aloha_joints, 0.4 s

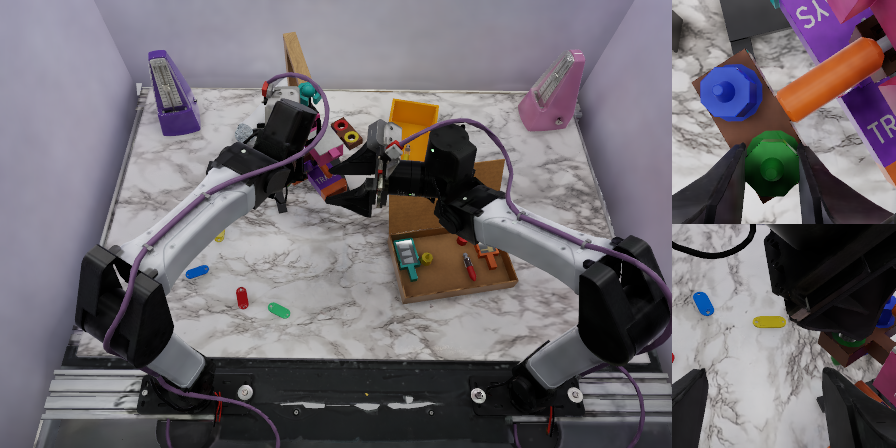R joints 35 88 59 25 -48 -12, 294 54 259, 10 99 -4, 99 -10 13, 50. L joints -31 87 77 -34 -25 -24, 377 147 203, 77 3 -64, 4 -100 0, 22. Camera -175 60 936, 50 -1 -87, 0 -100 1
[-0.545, 1.516, 1.340, -0.590, -0.433, -0.412, 0.26, 0.613, 1.542, 1.036, 0.431, -0.846, -0.207, 0.59]

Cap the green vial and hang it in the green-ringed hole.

[-0.539, 1.530, 1.338, -0.588, -0.427, -0.410, 0.12, 0.613, 1.542, 1.036, 0.431, -0.846, -0.207, 0.59]
